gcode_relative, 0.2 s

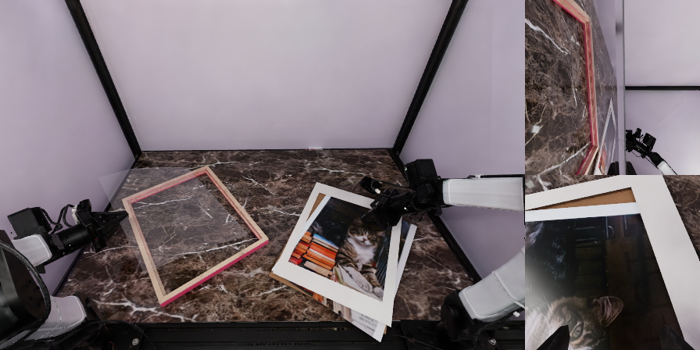R 331 -312 63, 41 49 -77, 76 -65 -1, 70. L 258 396 144, 73 -66 -17, 10 -15 98, 2. Camera -177 16 671, 75 1 -66, 0 -100 -1

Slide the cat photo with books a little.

T1 G91 G1 X-0.2 Y0.1 Z-0.3 A0.0 B0.0 C0.0 S70.4
T2 G91 G1 X-0.2 Y0.3 Z0.8 A0.2 B-0.4 C0.0 S0.0
